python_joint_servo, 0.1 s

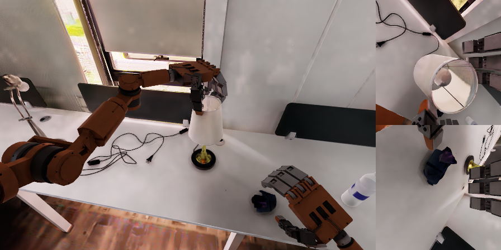R joints 75 -61 -85 -80 -18 -62 29, 393 -349 106, 32 2 -95, -91 29 -30, 88, tips -133 -38 142, -192 -139 127, -169 -170 124, -144 -197 111. L joints -152 -104 -85 32 -76 -46 -102, 680 -61 372, -22 9 -97, 94 -22 -24, 80, tips -128 41 142, -187 154 120, -156 178 123, -114 188 116. Torso joints 641. Base. Camera 85 0 786, 75 0 -66, 0 -100 0
right.servo_j([1.309, -1.060, -1.487, -1.397, -0.316, -1.076, 0.513])
right.gripper.move(0.088)
right.move_thumb(-0.133, -0.038, 0.142)
right.move_index(-0.192, -0.139, 0.127)
right.move_middle(-0.169, -0.170, 0.124)
right.move_ring(-0.144, -0.197, 0.111)
left.servo_j([-2.649, -1.819, -1.486, 0.553, -1.322, -0.808, -1.777])
left.gripper.move(0.080)
left.move_thumb(-0.128, 0.041, 0.142)
left.move_index(-0.187, 0.154, 0.120)
left.move_middle(-0.156, 0.178, 0.123)
left.move_ring(-0.114, 0.188, 0.116)
torso.move(0.641)
base.move(0.000, 0.000, 0.000)

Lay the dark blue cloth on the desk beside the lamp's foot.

right.servo_j([1.394, -1.099, -1.497, -1.203, -0.316, -1.273, 0.444])
right.gripper.move(0.090)
right.move_index(-0.195, -0.141, 0.126)
right.move_middle(-0.173, -0.173, 0.123)
right.move_ring(-0.147, -0.199, 0.110)
left.gripper.move(0.079)
left.move_thumb(-0.128, 0.041, 0.143)
left.move_middle(-0.156, 0.178, 0.124)
left.move_ring(-0.114, 0.187, 0.116)
base.move(0.000, 0.000, 0.001)
